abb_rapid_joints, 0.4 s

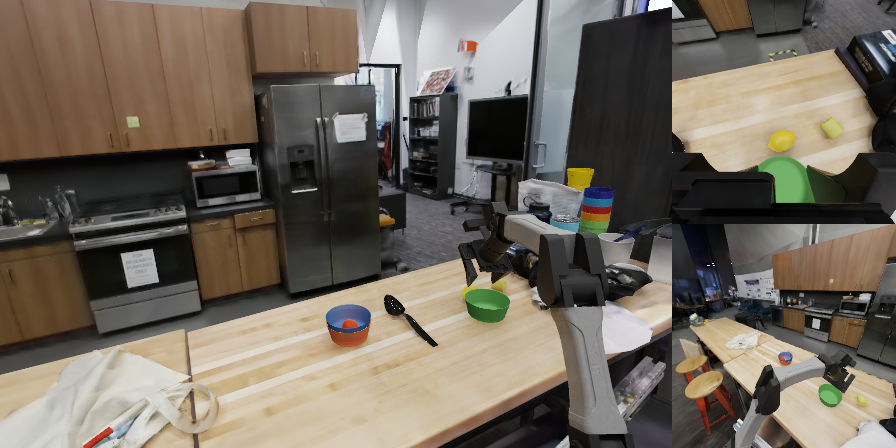R joints -28 121 117 -46 -8 -9, 473 -230 82, 63 -17 -76, -28 -96 -1, 74. Camera -213 547 572, 87 -41 -29, -44 -90 -6
MoveAbsJ [-27.6,120.7,116.8,-46.3,-7.7,-8.5], vmax, fine, tool0;
g_MoveTo 74.0;

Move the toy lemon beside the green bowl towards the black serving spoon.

MoveAbsJ [-26.8,127.0,124.0,-45.9,-7.2,-7.8], vmax, fine, tool0;
